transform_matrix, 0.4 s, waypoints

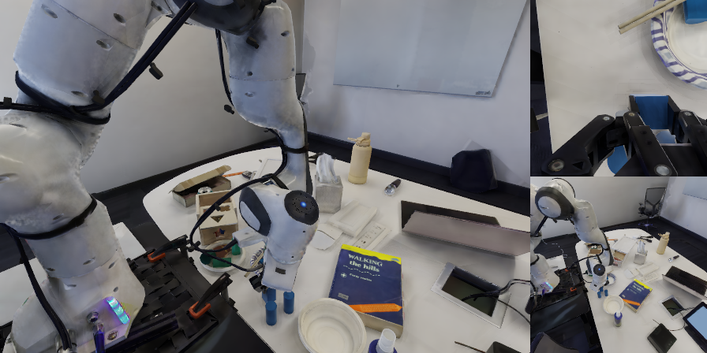R 334 -119 66, 6 35 -94, 98 -20 -1, 29. Camera -11 -470 647, 62 64 -45, 71 -71 -2
matrix: 0.194 0.979 0.063 0.334 0.916 -0.204 0.347 -0.119 0.352 -0.009 -0.936 0.066; gripper: 0.029

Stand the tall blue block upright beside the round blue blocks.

matrix: 0.193 0.979 0.065 0.336 0.917 -0.204 0.342 -0.118 0.348 -0.007 -0.937 0.055; gripper: 0.000
